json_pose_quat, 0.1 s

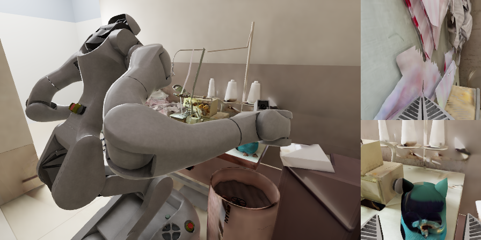R 336 -409 145, 81 41 -41, 45 -89 0, 119. L 392 194 19, 86 -23 -46, 45 -11 89, 0. Camera -385 -627 443, 72 61 -34, 65 -76 0
{"right": {"position": [0.336, -0.409, 0.145], "rotation": [0.126, -0.816, -0.197, -0.529], "gripper": 0.119}, "left": {"position": [0.392, 0.194, 0.019], "rotation": [0.413, 0.675, 0.524, 0.316], "gripper": 0.000}}

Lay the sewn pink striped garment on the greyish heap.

{"right": {"gripper": 0.120}, "left": {"position": [0.365, 0.193, 0.011], "rotation": [0.406, 0.679, 0.524, 0.314]}}
